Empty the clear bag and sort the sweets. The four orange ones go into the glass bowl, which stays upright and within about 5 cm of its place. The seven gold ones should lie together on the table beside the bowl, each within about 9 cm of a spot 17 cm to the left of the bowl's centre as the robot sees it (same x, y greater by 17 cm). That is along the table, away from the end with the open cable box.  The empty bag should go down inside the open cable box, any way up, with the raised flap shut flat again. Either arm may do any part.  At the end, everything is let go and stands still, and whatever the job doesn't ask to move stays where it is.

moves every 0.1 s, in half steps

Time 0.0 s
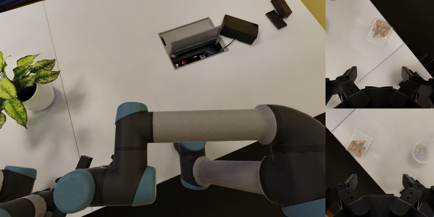C574 R462662235501600500529500596085 L422661218501600501466501406085

R503514485512494501472 L502520504500504500475
R507526468523488498472 L504540505500510500475
R514558432548474496475 L508574510500516500476
R520576410564464495490 L510592514499522502490
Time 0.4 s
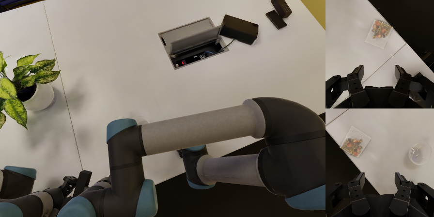C574 R464668228501598519519482596057 L423668219501600501459501409060

R522598385583454495500 L511606517499524502500
R522604377588452494500 L509608516501524503500
R510618377593454497500 L509608516502522501500
R498622381594458503500 L509608516501524503500
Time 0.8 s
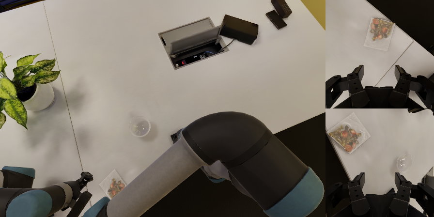C574 R466687207491574566493433574057 L425687222501600501446501416060

R476632395593466512500 L509608516499524502500
R464636403591470518500 L509608516499524502500
R457642428582476521500 L506604516499522502500
R460642442578478521500 L506598516499522502500
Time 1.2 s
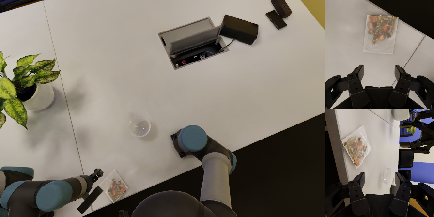C574 R460711191471527592493404526057 L428705224501600500434500425060

R469626474557484516500 L502576511501516503500
R476612493540488512500 L502556508502512501500
R486578510522494507500 L498528503
R488558507516496506500 L496516502
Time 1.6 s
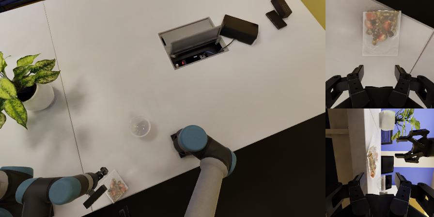C574 R455729189463502593500400502057 L429714226501600501429501429060

R495528504509498501500 L494506501
R498514503 L496504499
L496504499
L496504499
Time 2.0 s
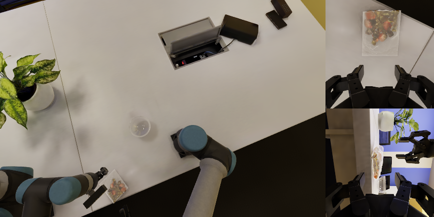C574 R455731189463500593500400500057 L428714226500600501429501429060

L497502501
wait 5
R497498512 L495520504
R492498523 L494538506
R487496530 L489568509
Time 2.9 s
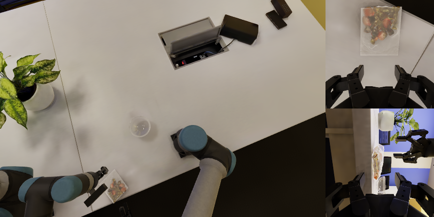C574 R454731192463499593499400499057 L427718226500600501429500429060

R488494525 L488582511
R491492513 L493584507
R495494504 L499572502
R498494499 L518544488498504499500
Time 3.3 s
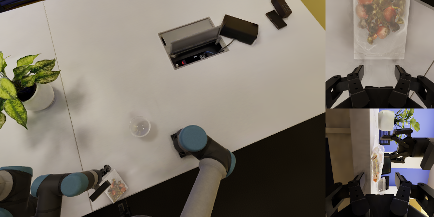C574 R453731194463499593499400499057 L426732227500600500429500429060

R498494499 L531524480498508499500
R498494499 L543504478498520499500
R498494496 L544500484500528500500
R499496497 L544498484500534500500
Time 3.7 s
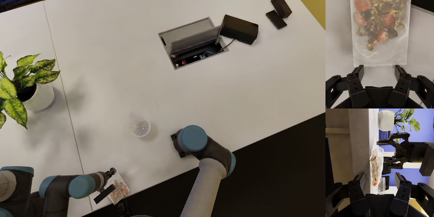C574 R453731194463499593499400499057 L433734224500600500421500439060

L544500481500532500500
L542500480500532500500
L542500480500532500500
L535500480500530500500
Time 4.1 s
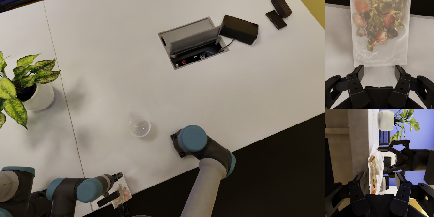C574 R453731194463500593500400500057 L440734221500600500411500455060

L529500481500526500500
L518500488500514500500
L510500492
L502500497
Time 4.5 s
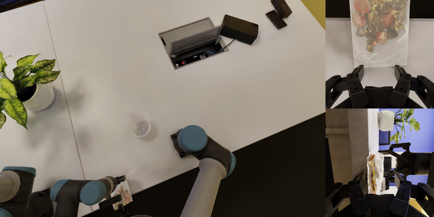C574 R453731194463500593500400500057 L443734220500600500407500462060

hold
hold
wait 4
R500500500500500500460 L493484510
R500498500500500500460 L486470522
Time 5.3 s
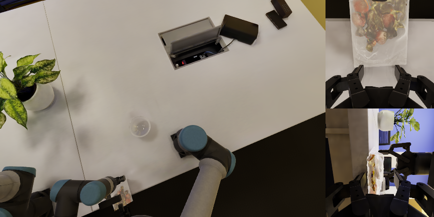C574 R453731194463500593500400500047 L442733220500600500407500463060

R500498500500500500460 L467444545498490499500
R500496500500500500461 L452430561496480495500
R500498500500500500468 L431430571494450487500
R500496500500500500468 L417442570493426478500
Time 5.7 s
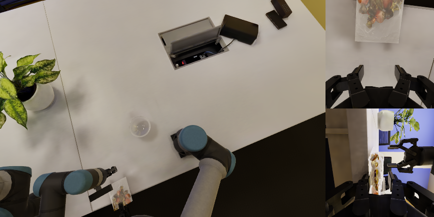C574 R453730194463500593500400500032 L433722230504600498416502447060

R499482502500500500468 L409454567491408474500
R499466502 L408454569489406473500
R498438506 L408454569488406475500
R496422509 L407454568489406476500
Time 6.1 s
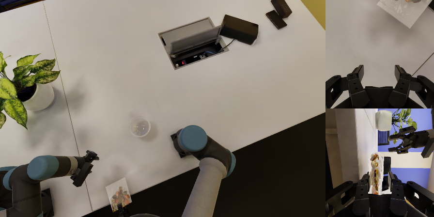C574 R453723194463500593500400500032 L416714242520598498460507409060

R483436547492510497490 L409456567489408476500
R472466582483518496490 L409458567491410474500
R460498613478524493490 L421462560491422477500
R460510613478522493490 L431466550493432481500
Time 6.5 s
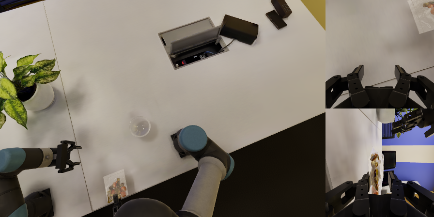C574 R448717208472510596498400510032 L401707253532594506512503401060

R464516601481520492490 L452476535496452488500
R469514585483516496490 L463482526497466491500
R477508559489512498490 L483490515499484494500
R484506542492508497490 L491494506501492496500
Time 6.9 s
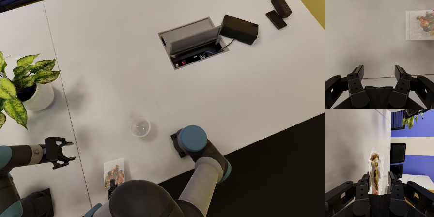C574 R443719222482520596497402520032 L396705257535593511531499405060

R491502521
R497502512
R499500504 L501498503
R499500504 L501498503
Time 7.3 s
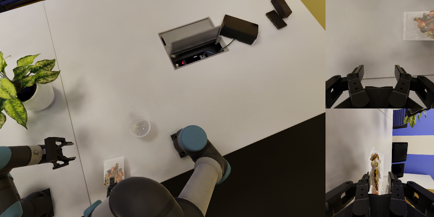C574 R443720224483521596496402521032 L396705257536593511531500405060

hold
hold
hold
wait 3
R502496511493500500490
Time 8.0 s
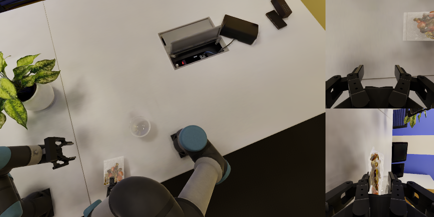C574 R442720224483521596496402521032 L396704257536593512531500405060

R502490523485500497490
R504484537474500495490
R503480543470500494490
R499480555472500496490
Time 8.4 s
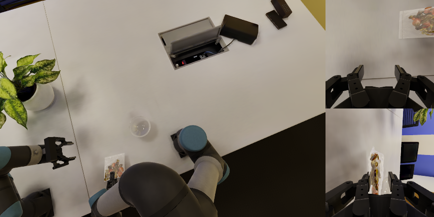C574 R443717231484536592494407535032 L396704257536593512531500405060

R493482565478500497490
R488484572483500496490
R488484572483500496490
R489482563479500496490
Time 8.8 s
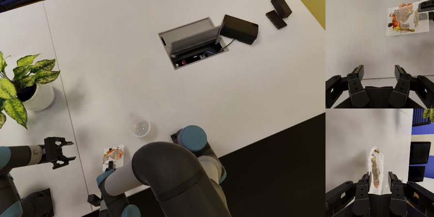C574 R441714243485547587492412546032 L396704257536593512531500405060

R492480555476500496490
R494476542472500496490
R494472534470500494490
R494470527467500495490
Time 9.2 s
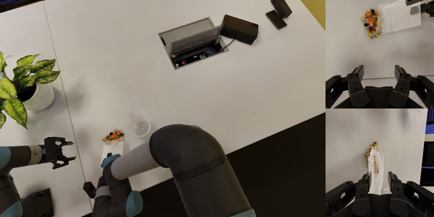C574 R440709251486562578489421561032 L396704257536593512531500405060

R494470527467500495490
R496476521472500496490
R498482518479500496490
R499492509489500498490
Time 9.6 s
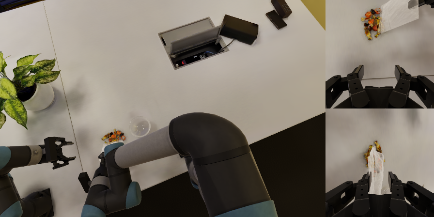C574 R439705254488574567487432572032 L396704257536593512531500405060

R501498503
hold
hold
hold
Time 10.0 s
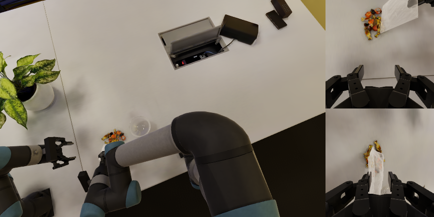C574 R439705255488574566487433573032 L396704257536593512531500405060

hold
hold
R502486511492500497490
R505470525483498496490
R514434555467494492490
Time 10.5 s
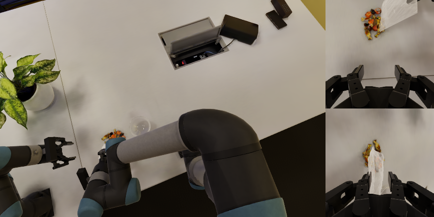C574 R440701257489579561485438577032 L396704257536593512531500405060

R519410575455492492490
R538398609452492489490
R550406627455492492490
R571434646467492492490
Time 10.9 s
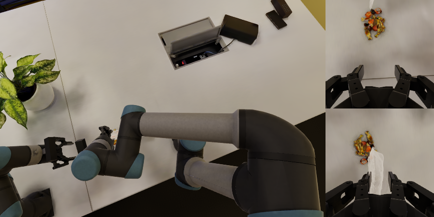C574 R447685276492593536478463590032 L396704257536593512531500405060

R579456652476492496490
R587474654484492494490
R587474654484492494490
R590474654483492493490
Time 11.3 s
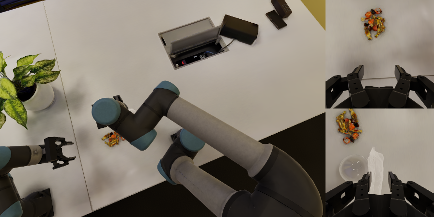C574 R462680304494597524472475593032 L396704257536593512531500405060

R592476653483494496490
R600480649483494496490
R608484644485494497490
R620492633489494498490
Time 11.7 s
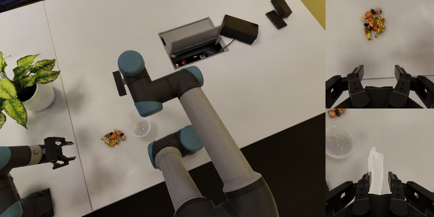C574 R480677330495599514468485593032 L396704257536593512531500405060

R628498629
R638506617
R643510610500498500490
R647514603
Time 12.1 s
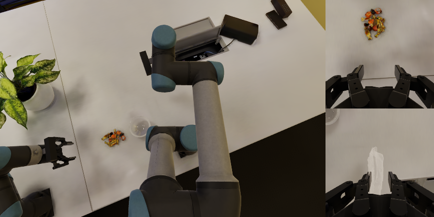C574 R504678350495599513466486593032 L396704257536593512531500405060

R649516605
R642514600500498500490
R636514596
R614510578
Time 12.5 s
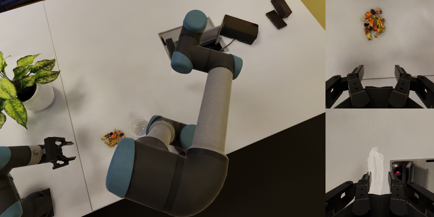C574 R529681368495599513465486593032 L396704257536593512531500405060

R597510567
R565504546
R549504535500498500490
R524500518
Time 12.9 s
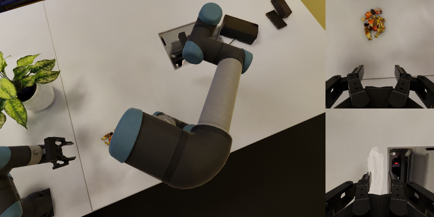C574 R541682375495599512464487592032 L396704257536593512531500405060

R513500509
R503498502
R503498502
R502498504
R502498504
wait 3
R513508513508500503490
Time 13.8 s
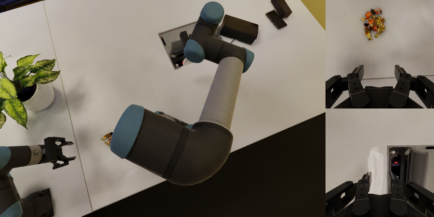C574 R542682376495599513464486592032 L396704257536593512531500405060

R527520525514500504490
R554542553525500509490
R570558568533498512490
R586570584541498518490
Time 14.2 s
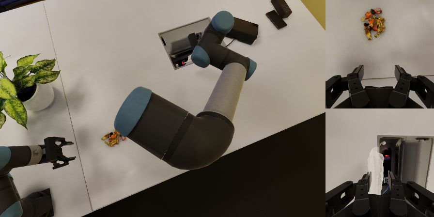C574 R551689386489595529465469588032 L396704257536593512531500405060

R589574586544498517490
R576578584538500516490
R557582577530498513490
R520586564516498508490
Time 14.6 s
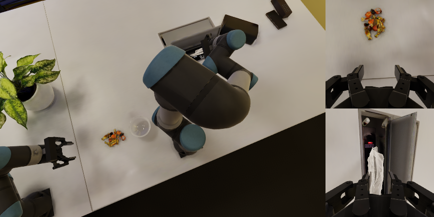C574 R564702402481585550468447578032 L396704257536593512531500405060

R498592557507500504490
R477594552
R474596553
R476584547
